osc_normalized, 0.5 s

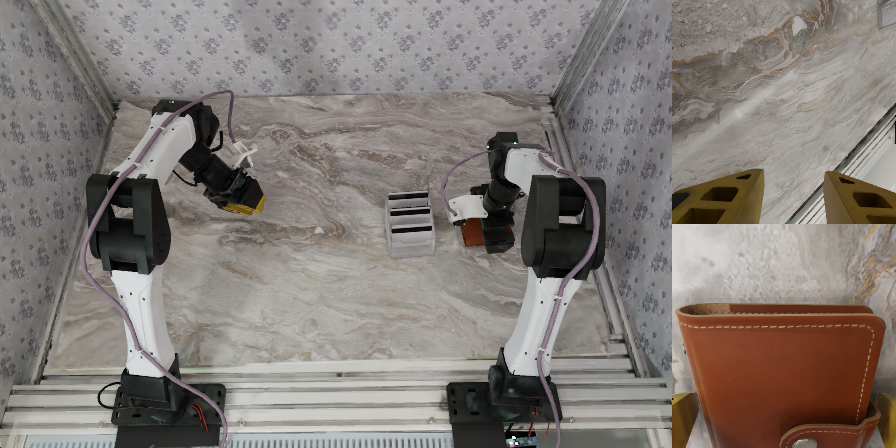R 369 -332 14, -1 -1 -100, 100 8 -2, 92. L 351 162 125, -27 -59 -76, -30 -70 65, 28. Camera -166 -7 970, 50 0 -87, 0 -100 -1

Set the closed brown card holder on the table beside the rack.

[0.010, -0.027, 0.273, 0.001, -0.009, 0.001, -1.00, 0.000, 0.000, 0.000, 0.000, 0.000, 0.000, 0.40]
